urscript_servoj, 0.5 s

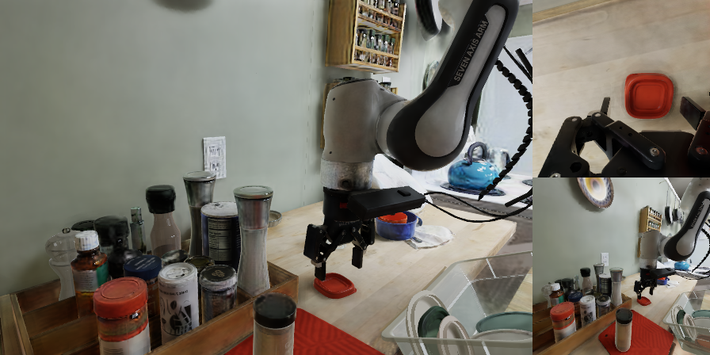R joints 25 12 14 -143 -7 156 56, 365 302 29, 1 0 -100, 20 98 0, 88. Camera 61 764 325, 73 -65 -21, -67 -74 1
servoj([0.4328, 0.2175, 0.2409, -2.4904, -0.1275, 2.7147, 0.9724])
rq_move(0)

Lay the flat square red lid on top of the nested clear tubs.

servoj([0.4489, 0.2906, 0.2252, -2.4530, -0.1517, 2.7421, 0.9952])
